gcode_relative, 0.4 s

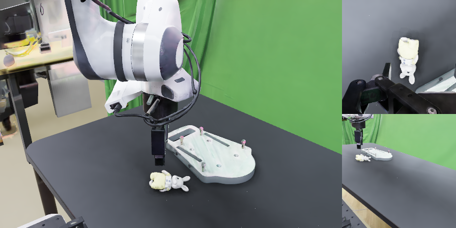R 401 265 90, 2 1 -100, 62 78 2, 88. Camera 69 -237 499, 52 73 -45, 81 -58 0

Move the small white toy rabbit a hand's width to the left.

G91 G1 X0.3 Y0.1 Z2.3 A0.0 B0.0 C0.0 S88.0
